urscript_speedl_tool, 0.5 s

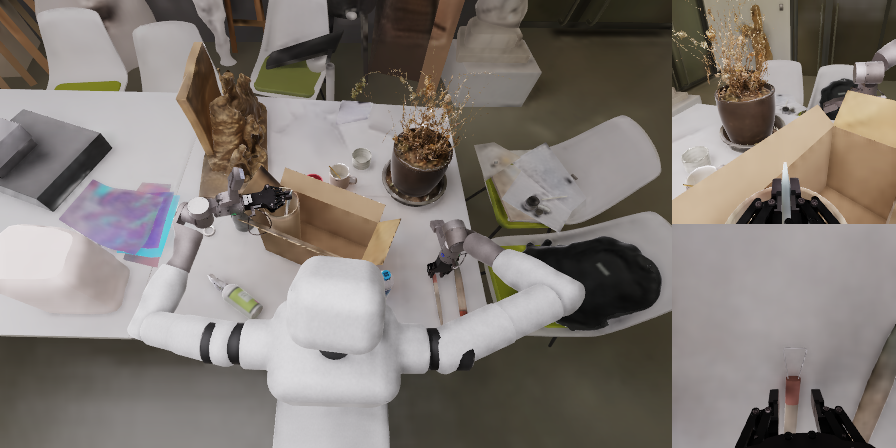R 377 1186 465, 0 100 -9, 100 1 5, 30. L -137 902 613, 95 11 29, 29 1 -96, 7. Camera 1215, 1 87 49, 100 -1 0

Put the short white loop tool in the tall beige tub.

speedl(in_tool([0.000, 0.000, 0.000, 0.00, 0.00, 0.00]), a=5) # right
rq_move(143) # right
speedl(in_tool([-0.025, 0.002, 0.004, -0.04, -0.44, 0.01]), a=5) # left
rq_move(236) # left
